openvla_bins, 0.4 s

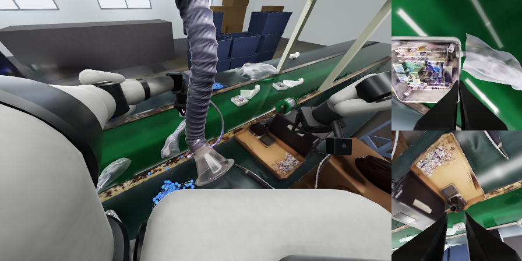R 353 1 422, 0 45 89, -100 -2 1, 26. L -70 -92 696, 0 69 72, -18 71 -68, 2. Base. Camera 529, 1 -69 -72

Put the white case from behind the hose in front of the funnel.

128 128 128 128 128 128 74 121 100 89 125 134 133 0 128 128 128
